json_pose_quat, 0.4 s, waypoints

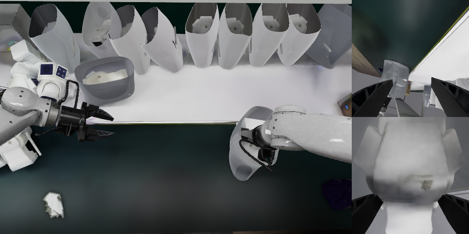R 392 -291 144, 22 -4 -98, 16 99 0, 75. L 417 215 187, 3 -80 -59, 95 21 -23, 68. Camera 149 -4 856, 41 -1 -91, 0 -100 1
{"right": {"position": [0.392, -0.291, 0.144], "rotation": [0.109, 0.081, 0.991, -0.009], "gripper": 0.075}, "left": {"position": [0.417, 0.215, 0.187], "rotation": [0.275, 0.519, 0.727, -0.356], "gripper": 0.068}}

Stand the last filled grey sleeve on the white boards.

{"right": {"position": [0.394, -0.294, 0.228], "rotation": [0.116, 0.084, 0.990, -0.010], "gripper": 0.072}}
